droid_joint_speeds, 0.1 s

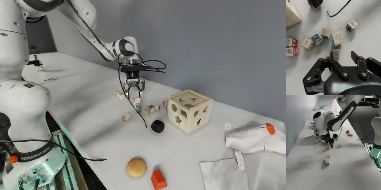R joints 39 14 -25 -120 -13 116 -36, 493 62 67, -21 -35 -91, -85 52 0, 60. Camera 109 -574 460, 51 73 -46, 81 -59 -4

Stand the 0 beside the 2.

[-0.04, 0.06, -0.02, 0.04, 0.02, -0.04, 0.00, 0.32]
